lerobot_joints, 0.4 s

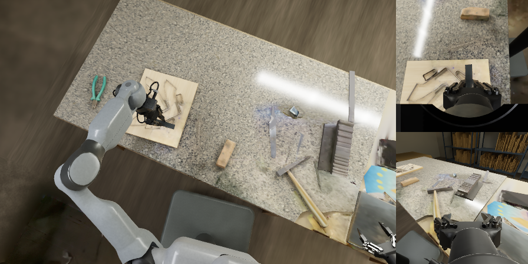R joints 55 -42 -67 95 37 -25 -78, 297 -567 135, 71 40 -58, 50 -87 1, 89. L joints 112 45 -55 -75 -53 -5 66, 513 334 70, -2 -34 -94, -100 6 0, 22. Camera 195 94 1372, 24 6 -97, 25 -97 0
{"right_j1.pos": 55.2, "right_j2.pos": -42.3, "right_j3.pos": -66.9, "right_j4.pos": 95.3, "right_j5.pos": 37.1, "right_j6.pos": -25.2, "right_j7.pos": -78.4, "right_grip.pos": 100, "left_j1.pos": 112.3, "left_j2.pos": 45.0, "left_j3.pos": -55.4, "left_j4.pos": -74.9, "left_j5.pos": -53.4, "left_j6.pos": -5.2, "left_j7.pos": 65.9, "left_grip.pos": 25}

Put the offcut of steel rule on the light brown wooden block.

{"right_j1.pos": 55.2, "right_j2.pos": -42.3, "right_j3.pos": -66.9, "right_j4.pos": 95.3, "right_j5.pos": 37.1, "right_j6.pos": -25.2, "right_j7.pos": -78.4, "right_grip.pos": 100, "left_j1.pos": 110.8, "left_j2.pos": 46.7, "left_j3.pos": -56.7, "left_j4.pos": -82.1, "left_j5.pos": -55.4, "left_j6.pos": 1.3, "left_j7.pos": 61.6, "left_grip.pos": 0}
